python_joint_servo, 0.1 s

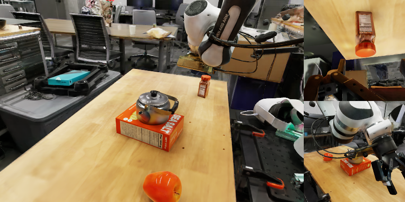R joints 57 41 -78 -149 -2 162 89, 378 -315 145, -14 -63 -76, 97 -23 1, 82. Camera 346 573 423, 26 -85 -46, -95 -31 4
arm.servo_j([1.003, 0.715, -1.368, -2.601, -0.043, 2.830, 1.560])
arm.gripper.move(0.082)

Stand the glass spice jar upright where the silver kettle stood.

arm.servo_j([1.009, 0.705, -1.373, -2.605, -0.045, 2.828, 1.552])
